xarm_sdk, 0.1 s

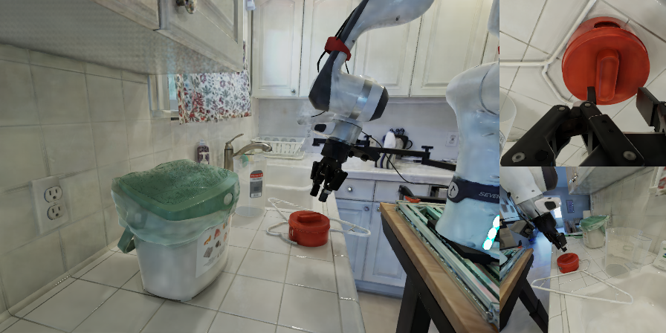R 346 -88 130, 28 16 -95, -48 88 0, 46. Camera 390 622 370, 22 -95 -22, -97 -23 1
arm.set_servo_cartesian([346.3, -87.6, 130.0, 179.9, 18.9, -151.4])
arm.set_gripper_position(441)

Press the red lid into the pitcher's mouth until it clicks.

arm.set_servo_cartesian([353.0, -83.5, 106.9, 179.8, 18.8, -151.3])
